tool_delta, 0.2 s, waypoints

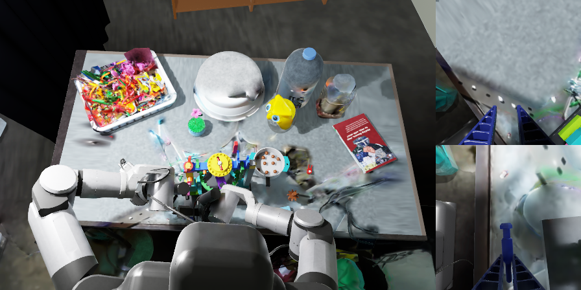R -64 1294 267, -45 90 3, 1 -3 100, 11. L -239 1146 333, -40 87 27, 63 5 78, 25. Camera 1326, 2 91 40, 100 -2 0

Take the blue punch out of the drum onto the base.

R502500503501500498489 L520479524507503491501
